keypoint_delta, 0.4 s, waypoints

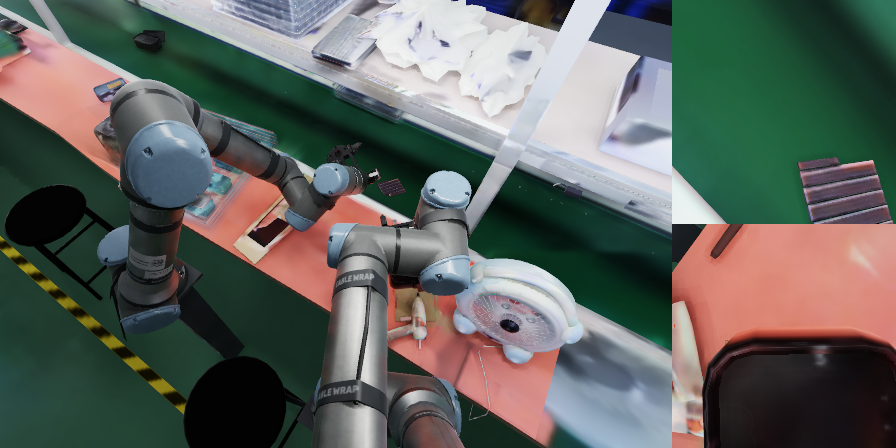R 177 762 361, 0 100 0, -11 0 99, 69. L 88 845 706, 35 73 58, 86 -50 10, 27. Camera 944, -1 84 55, 100 1 0

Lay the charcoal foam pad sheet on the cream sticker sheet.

R500500500495500540504500460 L583541580459564434444541415
